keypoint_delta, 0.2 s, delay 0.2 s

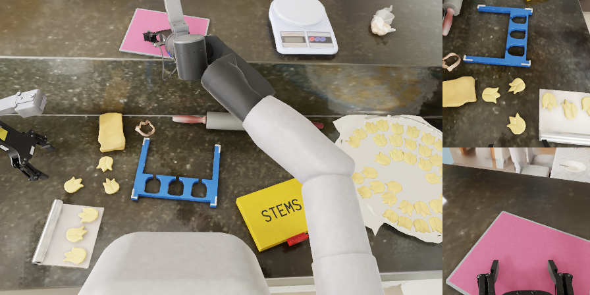R -87 593 751, -28 48 83, 95 0 32, 70. L -336 730 442, 50 87 3, 7 0 -100, 70. Camera 846, 7 82 57, 100 -9 0

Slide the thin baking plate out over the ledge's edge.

R499509500501500501501501500 L500500500
